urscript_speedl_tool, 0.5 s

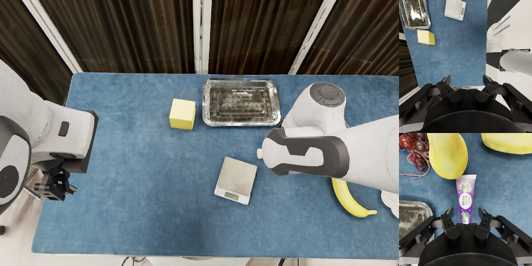R 259 812 296, 0 100 -1, 10 -1 -100, 66. L -235 530 161, 1 100 1, -7 1 -100, 85. Camera 842, 1 92 40, 100 -1 0

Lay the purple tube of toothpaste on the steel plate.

speedl(in_tool([0.000, 0.000, 0.012, 0.01, 0.00, 0.00]), a=5) # right
rq_move(191) # right
speedl(in_tool([0.000, 0.000, 0.000, 0.00, 0.00, 0.00]), a=5) # left
rq_move(0) # left
